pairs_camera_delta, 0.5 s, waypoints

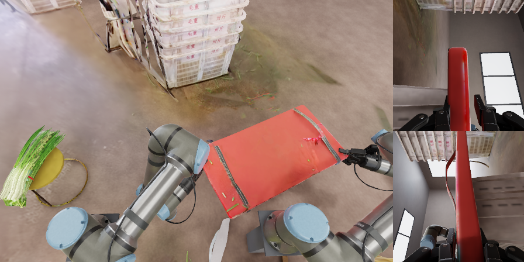R 732 109 1125, -93 -33 19, -2 53 84, 34. L 42 153 1070, 63 -65 43, 2 -54 -84, 36. Camera 970, 3 -54 -84

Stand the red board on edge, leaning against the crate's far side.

R: position x=+0 y=+0 z=+0 rotation rx=+0.1 ry=+0.0 rz=+0.1 grip=-33 | L: position x=+0 y=+0 z=+1 rotation rx=-0.1 ry=-0.2 rz=+0.0 grip=-36
